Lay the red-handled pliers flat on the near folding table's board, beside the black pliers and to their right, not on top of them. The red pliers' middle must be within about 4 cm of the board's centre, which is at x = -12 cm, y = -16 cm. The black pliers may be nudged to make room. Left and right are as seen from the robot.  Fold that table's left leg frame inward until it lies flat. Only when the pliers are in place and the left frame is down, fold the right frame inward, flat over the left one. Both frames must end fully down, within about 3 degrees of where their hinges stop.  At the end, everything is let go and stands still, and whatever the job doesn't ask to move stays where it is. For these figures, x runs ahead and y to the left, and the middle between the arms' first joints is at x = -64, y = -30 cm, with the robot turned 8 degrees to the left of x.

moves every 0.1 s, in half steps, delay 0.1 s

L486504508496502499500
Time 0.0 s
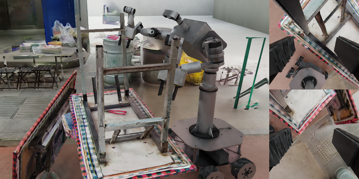C520 R478612825471595491416480550072e500589882 L548636593477597489417486553072e549622638

L475508516491502495500
L454512543486506493500
L439514560481510493500e539524613
L428516589481518495500
L425518609480522497500
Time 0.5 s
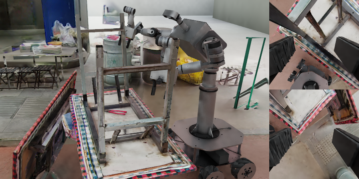C520 R478612825471595490416480551072e500589882 L537639602480596478419496558072e555626654

L430520619482526502500e570564537
L436522619485528507500e561568497
L440528614484530509500
L440532614485532511500
L441540617489536513500
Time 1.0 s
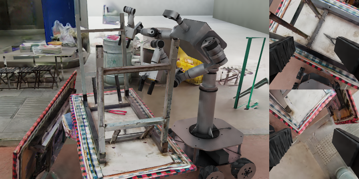C520 R478612825471595491416480551072e500589882 L517644632467590470435501576072e571639664

L442548615491538514500
L444558609493538514500
L444564605493538514500
L444574599493538514500e541538464
L443580594493540512500e528536448
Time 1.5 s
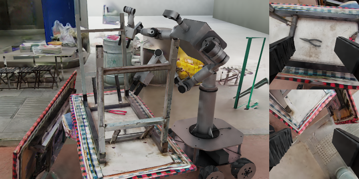C520 R478612825471595491416480551072e500589882 L500657662445581480466500594072e584649663

L442586585493540508500
L442588585495540509500
L446590582497538503500
L448592581497536497500e467494458
L454576577500532494500e449482464
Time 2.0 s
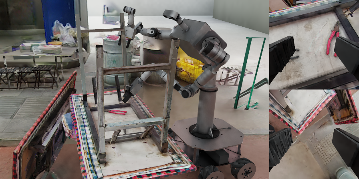C520 R478612825471595491416480551072e500589882 L485677684435576498499502600072e588654655

L460564568499528491500
L468546563502522490500
L478536554502518490500
L485520539501512492500e462472499
L492514527500506494500e467476492
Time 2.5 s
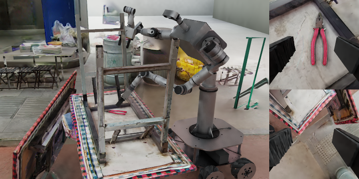C520 R478612825471595491416480551072e500589882 L475693703444581515525499597072e576647653

L494504511
hold
hold
hold
L503504499
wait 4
L495514502
L492530504501502498500
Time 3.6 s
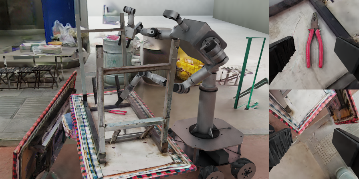C520 R478612825471595491416480551072e500589882 L474694705445582516527499596072e572644652

L488552504
L483570506
L488560504e489488502
L496544500e491492496
L496530499
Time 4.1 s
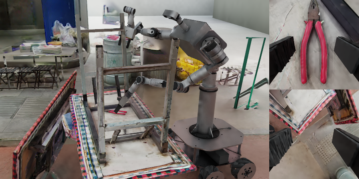C520 R478612825471595491416480551072e500589882 L471708707446582517528498596072e571642654

L499522497
L500510500
hold
hold
hold
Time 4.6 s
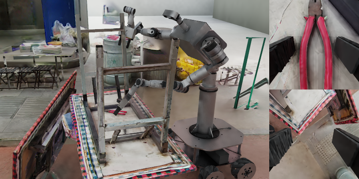C520 R478612825471595491416480551072e500589882 L470712706446583516527499596072e570641655

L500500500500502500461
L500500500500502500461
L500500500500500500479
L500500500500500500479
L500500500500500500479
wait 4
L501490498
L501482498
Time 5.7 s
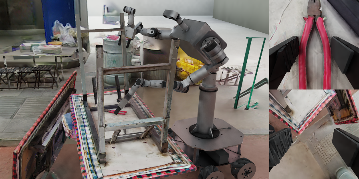C520 R478612825471595491416480551072e500589882 L471712707446583517528499596055e570642654

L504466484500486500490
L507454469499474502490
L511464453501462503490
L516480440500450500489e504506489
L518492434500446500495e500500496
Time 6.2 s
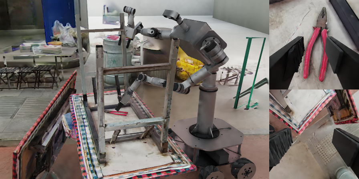C520 R478612825471595491416480551072e500589882 L473703699443582504504498600037e571643653

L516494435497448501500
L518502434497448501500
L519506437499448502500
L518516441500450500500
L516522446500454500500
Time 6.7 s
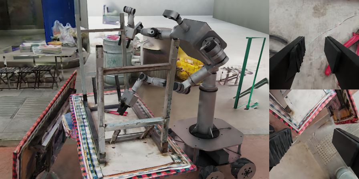C520 R478612825471595491416480551072e500589882 L478704680449582475455499589035e572643655

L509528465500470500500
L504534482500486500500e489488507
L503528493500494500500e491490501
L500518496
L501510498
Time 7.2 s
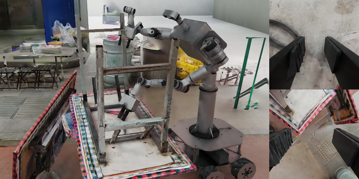C520 R478612825471595491416480551072e500589882 L480711674455582466438499579035e570640657

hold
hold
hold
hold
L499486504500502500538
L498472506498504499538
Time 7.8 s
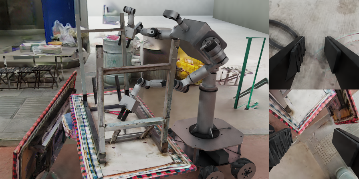C520 R478612825471595491416480551072e500589882 L480712674455582466439499579046e570640657

L495458526501522498515
L493450540501538496500
L492458550501546496500
L492468557501552496500
L493474559501554496500e485498465
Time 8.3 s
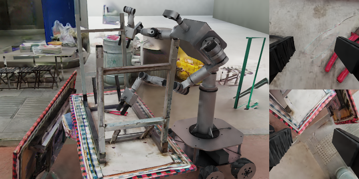C520 R478612825471595491416480551072e500589882 L478700684448583480465501594072e570642652

L492478557501552496500e480490467
L492482550500548496500
L491482548500544496500
L493488540501536498500
L494490532501528498500
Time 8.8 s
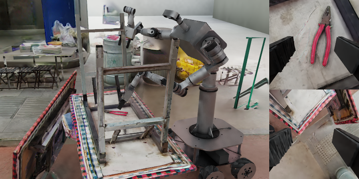C520 R478612825471595491416480551072e500589882 L476696698449586505510500600072e566640646

L497494520501520498500
L495494513500512500500
L499500504
hold
hold
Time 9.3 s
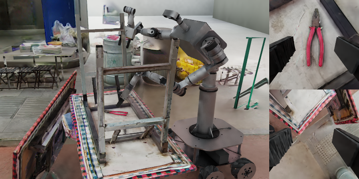C520 R478612825471595491416480551072e500589882 L475695702450586512523500597072e565639645

hold
L497514503
L492528504501502498500
L488552504
L485570507501502498500
L490560505
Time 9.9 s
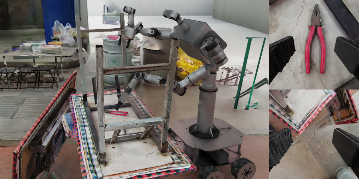C520 R478612825471595491416480551072e500589882 L473703703451586513524499597072e565638647

L496544500
L499528502
L502520501
L500510500
hold
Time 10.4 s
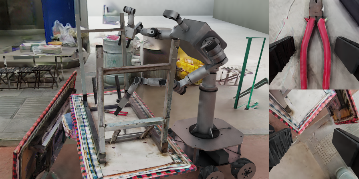C520 R478612825471595491416480551072e500589882 L472711703451586513525499597072e565638651

hold
hold
hold
L500500500500502500461
L500500500500502500461
L500500500500500500479
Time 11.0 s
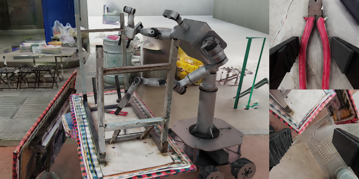C520 R478612825471595491416480551072e500589882 L472712703451586513525500597055e565638651

L500500500500500500479
L500500500500500500479
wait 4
L500496500
L500490500
L500486500
L500484500
L500490500
L499496502
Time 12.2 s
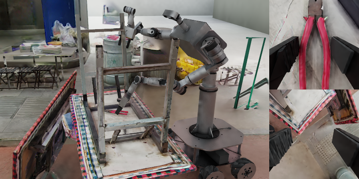C520 R478612825471595491416480551072e500589882 L473710703452587513525499597055e565638651

hold
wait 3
L500486494500494500490
L502474488500490500490
L506478468501472503490
L511486447499452502490
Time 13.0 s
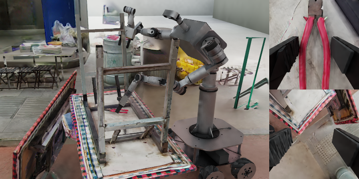C520 R478612825471595491416480551072e500589882 L473706701451587510518499598055e565638650

L515496442500446500490
L514504439500446500490
L515506442500446500490
L515508442500446500490
L514512445498450499490
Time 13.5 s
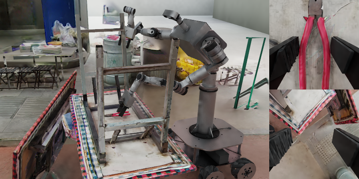C520 R478612825471595491416480551072e500589882 L477707684453587484467500594055e567639651

L513514449497454501490
L510518463499466502490e491486512
L507522475500476500490e490486509
L502518484498488499490
L500516494
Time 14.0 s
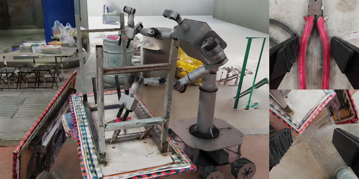C520 R478612825471595491416480551072e500589882 L480712674461587468437500578055e566636656

L500510500
hold
hold
hold
L500500500500498500514
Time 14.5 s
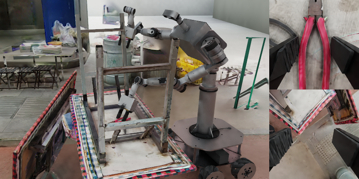C520 R478612825471595491416480551072e500589882 L479712674461586468437500578055e565636657

L501500498500498500508
hold
hold
hold
hold
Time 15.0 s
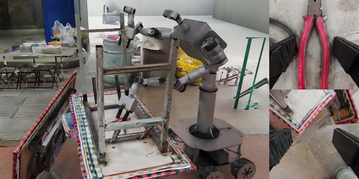C520 R478612825471595491416480551072e500589882 L479712674461586468437500578064e565635657

hold
L501482503
L503464503
L492448499514502509500
L481436493526504516500
L472466479541508528509
L464496476552510539509
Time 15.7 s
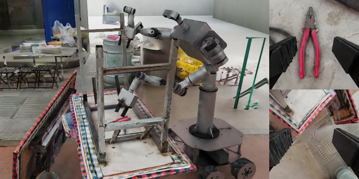C520 R478612825471595491416480551072e500589882 L476700675451585482440482578067e568641643

L487504461550510542500
L506492462547512545500
L538480455539514549500
L558468449534514553500
L586460440527516553500
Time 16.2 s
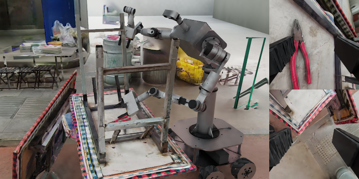C520 R478612825471595491416480551072e500589882 L475693667419553523472429564072e597657613

L607456431523516551500
L614452423519516548500
L615454421514512542500
L611452420511512538500
L609452419509512538500
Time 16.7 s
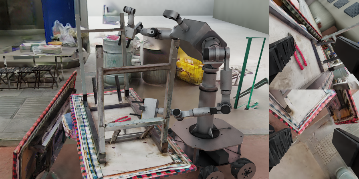C520 R478612825471595491416480551072e500589882 L502678650410505544520416550072e639660610

L605450413506510534500
L602450414505510532500e551466455
L601448414503512531500e537466448
L598450411503512531500
L595448407503510531500
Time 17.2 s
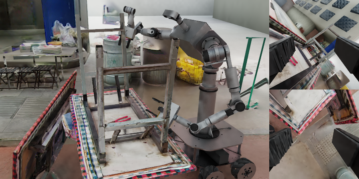C520 R478612825471595491416480551072e500589882 L530663629420473554552425540072e654653602

L593446407502510529500
L587444404502510529500
L584444401502510529500
L578440399502510529500
L573436397502508529500
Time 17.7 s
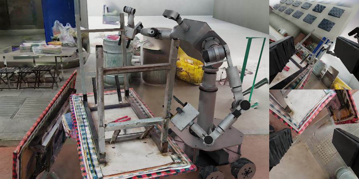C520 R478612825471595491416480551072e500589882 L555647604437451560575442531072e653647590

L563432395503508531500
L557428393503508531500
L541420391504504534500
L528414391506502534500
L502404398506500536500
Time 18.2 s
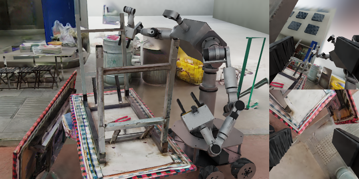C520 R478612825471595491416480551072e500589882 L571628576459432561591466523072e639643578

L478398404506496536500
L455402427506494534500
L441410448507492533500
L442428468506492524500
L445444482506492519500
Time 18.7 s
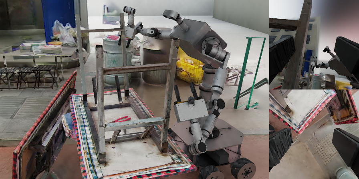C520 R478612825471595491416480551072e500589882 L562604557479419555596493526072e611637571

L461464490504496512500
L474476495501498509500
L488488498
L496494500e499502502
Le507508503
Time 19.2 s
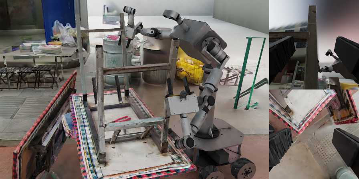C520 R478612825471595491416480551072e500589882 L555597554484417553596500529072e599633571

hold
hold
hold
hold
hold
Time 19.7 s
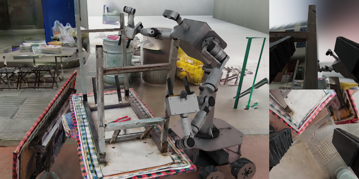C520 R478612825471595491416480551072e500589882 L555597554484417553596500529072e599634571

hold
hold
L491498512501500498493
L485496522502498501493
L481498540502498501479
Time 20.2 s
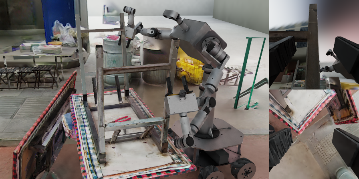C520 R478612825471595491416480551072e500589882 L553596556484417553596500529068e601636572

L477494551500500500480
L485498541500502500492
L492498527
L498498512500500500460
L501500503500500500460
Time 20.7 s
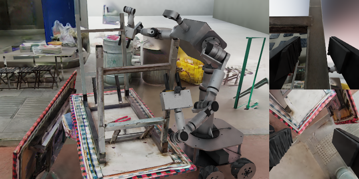C520 R478612825471595491416480551072e500589882 L549595565484417553596500529039e607643577

L500500500500498500472
L500500500500498500471
L500502500499498502471
hold
hold
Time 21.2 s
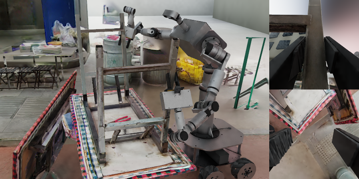C520 R478612825471595491416480551072e500589882 L549595566484417553596500528030e607643578

hold
hold
L496498511496496500490
L492494522492496499490
L487494546485496499490
L482494566482496497490
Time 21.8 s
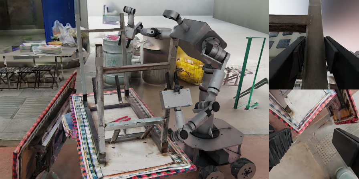C520 R478612825471595491416480551072e500589882 L548594569483419556596499528030e609644578

L475496591476496495490
L468498608472498494490
L465508622469498493490
L466516630465498491490
L464526632465498491490
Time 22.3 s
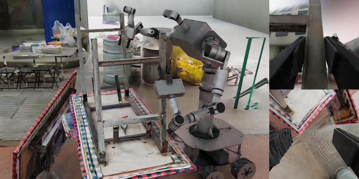C520 R478612825471595491416480551072e500589882 L540595596477436574596499528030e616646579

L464532630466498494490
L466542626466500494490
L467550622465500491490
L468558620465500491490
L468566618465500491490
